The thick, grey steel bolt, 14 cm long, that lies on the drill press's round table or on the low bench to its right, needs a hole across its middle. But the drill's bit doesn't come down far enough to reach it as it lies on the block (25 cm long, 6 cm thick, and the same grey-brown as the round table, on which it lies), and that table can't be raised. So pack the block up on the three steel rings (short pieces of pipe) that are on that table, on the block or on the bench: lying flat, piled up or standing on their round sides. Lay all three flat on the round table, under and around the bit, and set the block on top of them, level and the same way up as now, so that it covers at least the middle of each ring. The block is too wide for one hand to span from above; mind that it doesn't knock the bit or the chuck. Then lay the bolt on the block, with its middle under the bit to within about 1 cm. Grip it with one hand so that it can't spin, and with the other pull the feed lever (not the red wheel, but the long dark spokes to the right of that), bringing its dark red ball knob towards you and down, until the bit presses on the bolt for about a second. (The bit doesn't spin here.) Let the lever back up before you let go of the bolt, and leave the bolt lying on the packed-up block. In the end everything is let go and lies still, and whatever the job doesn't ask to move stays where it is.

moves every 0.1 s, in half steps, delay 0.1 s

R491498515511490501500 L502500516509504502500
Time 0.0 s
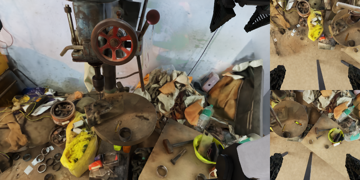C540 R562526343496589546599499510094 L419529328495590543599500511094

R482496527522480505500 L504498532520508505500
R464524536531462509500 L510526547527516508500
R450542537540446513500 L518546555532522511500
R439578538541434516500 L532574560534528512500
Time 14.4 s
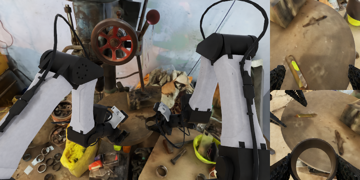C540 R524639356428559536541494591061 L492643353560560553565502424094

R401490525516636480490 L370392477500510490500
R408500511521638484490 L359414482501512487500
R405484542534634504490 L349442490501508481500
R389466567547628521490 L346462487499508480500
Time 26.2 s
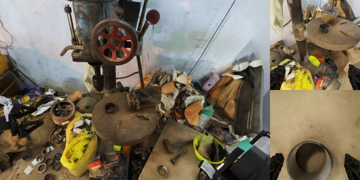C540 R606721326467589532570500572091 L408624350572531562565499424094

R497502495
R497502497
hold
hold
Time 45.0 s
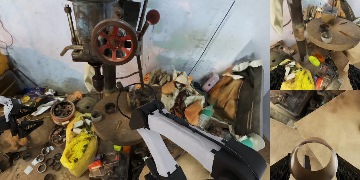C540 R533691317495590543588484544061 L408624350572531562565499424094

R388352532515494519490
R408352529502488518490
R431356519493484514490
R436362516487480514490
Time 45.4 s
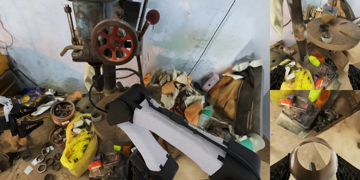C540 R517669322484587547587490548061 L408624350572531562565499424094

R432364517485476514490
R423368540489476515490
R421372553494476516490
R425406579503480512490
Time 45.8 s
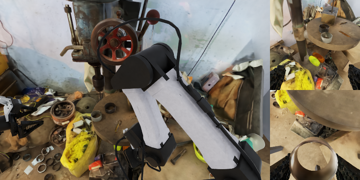C540 R504646329472586544583499555061 L408624350572531562565499424094

R431442596508484508490
R423474620517488508490
R419482636521492511490
R423498629519494512490
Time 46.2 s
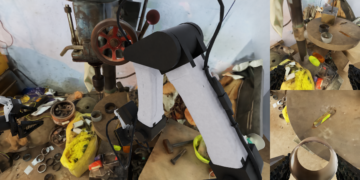C540 R492640348466580550582499558061 L408624350572531562565499424094

R432514616515494509490
R443526595510494506490
R446530582508494506490
R449522568508496508490
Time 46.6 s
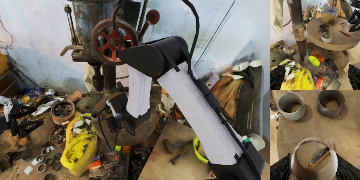C540 R483646364465576554582497557061 L408624350572531562565499424094

R450514564509496510490
R465502548509496510490
R474492535509496510490
R488492519506496507490
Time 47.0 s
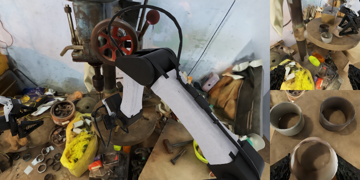C540 R478650370463574556582498557061 L408624350572531562565499424094

R492492517503496505490
R493492514503496505490
R493492514503496505490
R493492514503496505490
R493492514503496505490
R495492512503496505490
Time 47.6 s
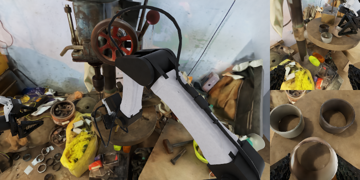C540 R477650371462574556582498558061 L408624350572531562565499424094

R494492510503496503490
R496494507
R495494505
R495494505
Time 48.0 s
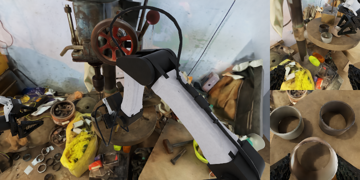C540 R477650371461573556581499559061 L408624350572531562565499424094

R495494503
R495494503
R497494503
R497494503
R497494503
R497494503
R497494503
R497494503
R497496503
R497496503
R499496502
R499496502
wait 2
R498498500500502502532
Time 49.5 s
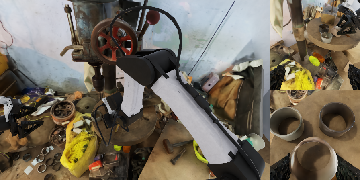C540 R477650372461573556581498559061 L408624350572531562565499424094

R498498500500502502532
R500498500500500500523
R503504497
R505506495
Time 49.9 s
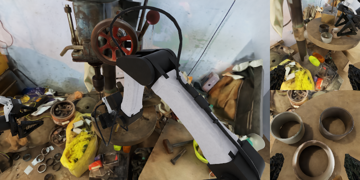C540 R476649372459571557581499559091 L408624350572531562565499424094

R505506495
R498490500500502502500
R491476506505502505500
R496468501505502505500
R504460499507504504500
R521440484509502502500
R531418474513498501500
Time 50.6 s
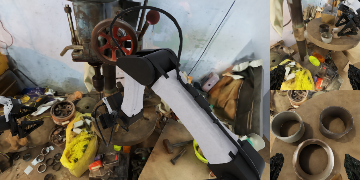C540 R478648370460572557581499559091 L408624350572531562565499424094

R542402471525488492500
R549398473536478481500
R564426478548464461500
R580454480556454445500
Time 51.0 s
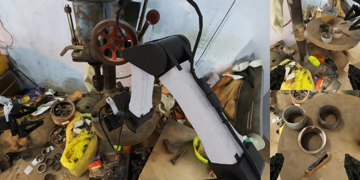C540 R486638362459570559574488566091 L408624350572531562565499424094

R581462486563448439500
R579456493567444440500
R583446504570438443500
R589442509573436447500
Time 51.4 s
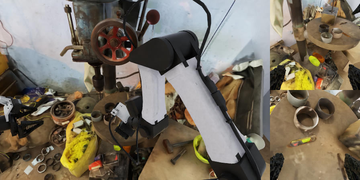C540 R500636358462566565545452575091 L408624350572531562565499424094

R610462518561438454500
R616486518546438460500
R621496529531446476500
R615494533522452488500
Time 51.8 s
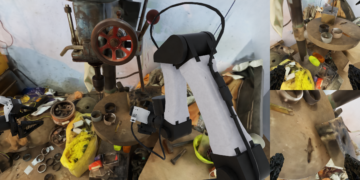C540 R523633365461559571519429568091 L408624350572531562565499424094

R606494535518454498500
R596502536515456502500
R589506544520452505500
R583510551523450509500
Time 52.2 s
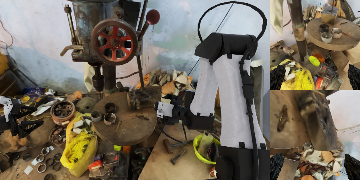C540 R547629379455548575510419558091 L408624350572531562565499424094

R567526568537444507500
R548540577547440507500
R514576573546436511500
R490598568539436515500
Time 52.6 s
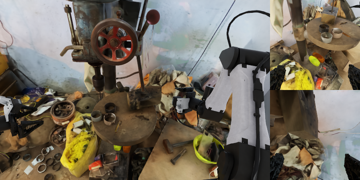C540 R564631400440526576499405531091 L408624350572531562565499424094

R480600559533442515500
R482594552528450512500
R489566532518468506500
R494546518509482504500
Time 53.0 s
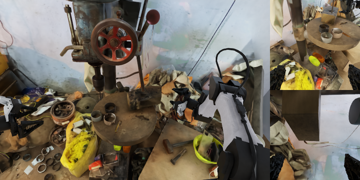C540 R565644415423507564493400502091 L408624350572531562565499424094

R493532496495490505500
R494526491489494507500
R492530484484494508500
R491532482482496509500
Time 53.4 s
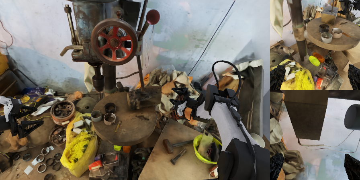C540 R565644417422504562492400497091 L408624350572531562565499424094

R492532484482496509500
R491534482482496509500
R492532484483498506500
R495524487489498505500
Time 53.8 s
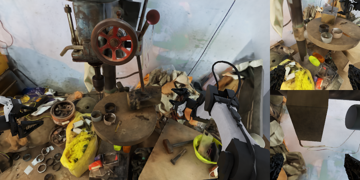C540 R564646415421505561495400502091 L408624350572531562565499424094

R497512495493500504500
R497506497
R500504498
hold
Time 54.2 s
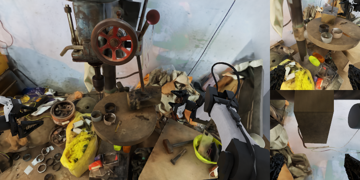C540 R564648414421506560496400505091 L408624350572531562565499424094

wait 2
R494494501503500497500
R488490503505498497500
R476490502505496497500
R466490502507494496500
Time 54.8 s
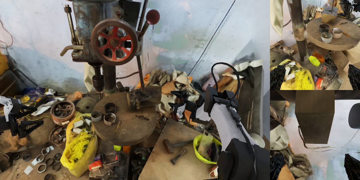C540 R563648414420506560497400506091 L408624350572531562565499424094

R447492501505492497500
R436492500505490497500
R428492500505488497500
R427486506507488496500
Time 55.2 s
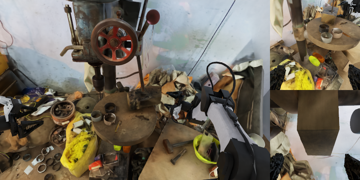C540 R554650412417507555497400509091 L408624350572531562565499424094

R430482509509488496500
R436482508510490498500
R447482509510492498500
R457482509510494498500
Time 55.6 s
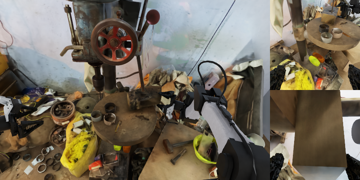C540 R543650411413507548497400509091 L408624350572531562565499424094

R472480511512498497500
R484480512512500497500
R493482512512502497500
R497482513512502497500
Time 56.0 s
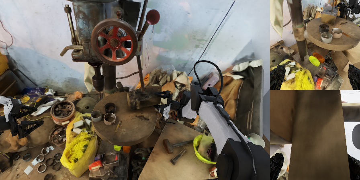C540 R539650411411507546497400508091 L408624350572531562565499424094

R497482513512502497500
R497482513512502497500
R497482513512502497500
R497484513510502498500
R499486511508502498500
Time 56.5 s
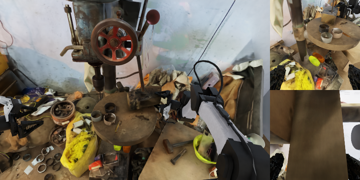C540 R539649412411506546496400506091 L408624350572531562565499424094

R500490508
R501494506
R501496506
R501496506
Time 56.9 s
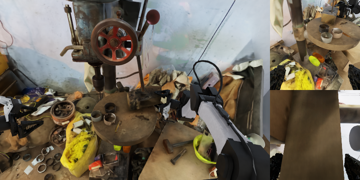C540 R539648412411506546496400504091 L408624350572531562565499424094

R501496504
R500496502
hold
hold
R500498502500500500460
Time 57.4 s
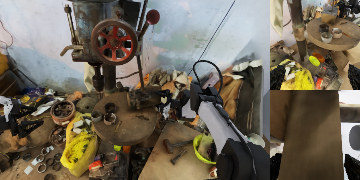C540 R539648412412506547495400504091 L408624350572531562565499424094

R500498502500500500460
R500498502500500500470
R500498500500500500483
R500498502500500500483
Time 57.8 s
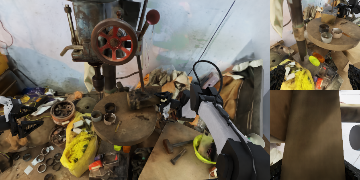C540 R539648412412506547496400504061 L408624350572531562565499424094

R500498502500500500483
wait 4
R501482504504500499490
R502466510508500498490
R502456508508500498490
R500446508508500498490
R503434512508500498490
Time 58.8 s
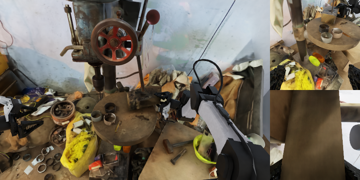C540 R539648412413507548495400505061 L408624350572531562565499424094

R503422512508498500490
R501414514508496500490
R502408518512494499490
R504404524516494500490
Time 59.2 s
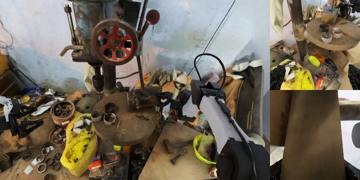C540 R539647410414510550495401511061 L408624350572531562565499424094

R505400530522494499490
R504400526528494497490
R503398522531496499490
R502396510532496498490
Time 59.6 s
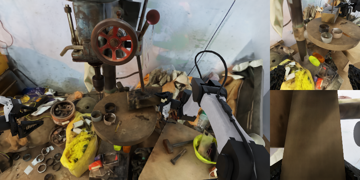C540 R539647409414511551496401514061 L408624350572531562565499424094

R500396498535496499490
R496404484531494500490
R492414477531490500490
R494420485527490499490
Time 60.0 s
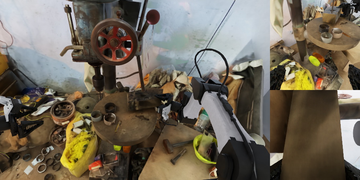C540 R538647404416511553496401514061 L408624350572531562565499424094

R495426495523488500490
R497426505521488501490
R497426511521488501490
R497424511521488501490
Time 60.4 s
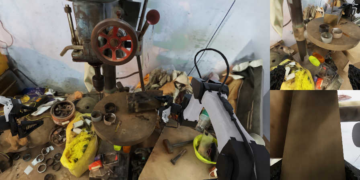C540 R538647402416510553496401513061 L408624350572531562565499424094

R497426511521488501490
R499426511521488501490
R497426513521488501490
R497426513521488501490
R498430515522490499490
R500436515524492498490
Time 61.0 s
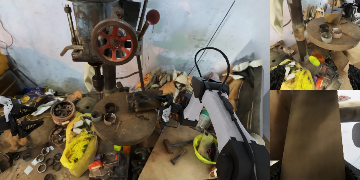C540 R537643402414509550498401514061 L408624350572531562565499424094

R501454512522496497490
R503478505516498498490
R502500500506502499490
R504510501
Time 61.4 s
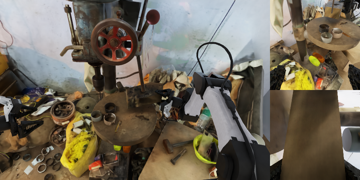C540 R537636403412505547496400503061 L408624350572531562565499424094

R503514503
R505514503498506499490
R503514503
R497514503498504499490
R490514500498502499490
R474514496498498500490
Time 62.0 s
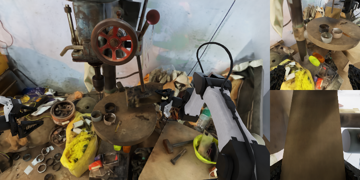C540 R537636403412505548496400503061 L408624350572531562565499424094

R455514493496494501490
R428512485496488501490
R410512479496482501490
R399512474496480501490
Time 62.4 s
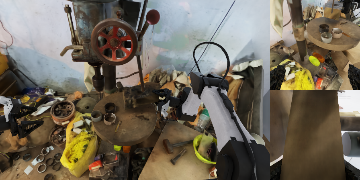C540 R529636402410505543496400502061 L408624350572531562565499424094

R400512470496480499490
R403514469496480499490
R407514468496480499490
R410514463496482499490
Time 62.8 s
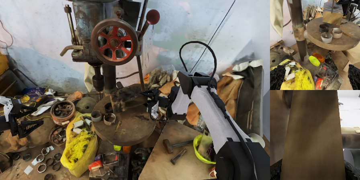C540 R513636397405505531496400502061 L408624350572531562565499424094

R412514460496482499490
R411514456496480499490
R412514454496480499490
R416514453496482499490
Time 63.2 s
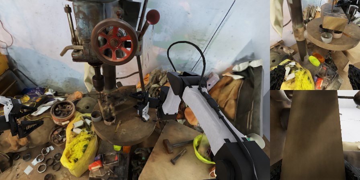C540 R498636391402505519495400501061 L408624350572531562565499424094

R420514454496482499490
R432514459496486499490
R446514464498488499490
R467520473498492499490
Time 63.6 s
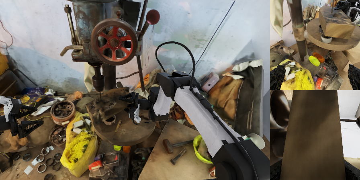C540 R486636384400505508495400501061 L408624350572531562565499424094

R482524478
R494528483496498499490
R498534484
R500540484
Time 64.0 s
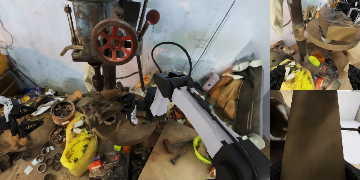C540 R484636383400505507495400501061 L408624350572531562565499424094

R501548481493500498490
R500546484493500498490
R499542486495500497490
R499538488
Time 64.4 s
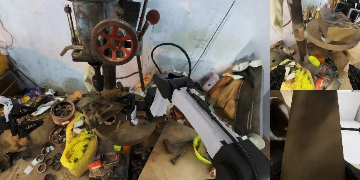C540 R484637383400505507495400500061 L408624350572531562565499424094

R497536488
R499538486493500498490
R499538486493500498490
R500538484493500498490
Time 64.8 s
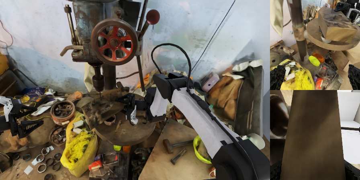C540 R484636383400504507496400499061 L408624350572531562565499424094

R500540484493500498490
R500536484493500498490
R499526488
R497508497
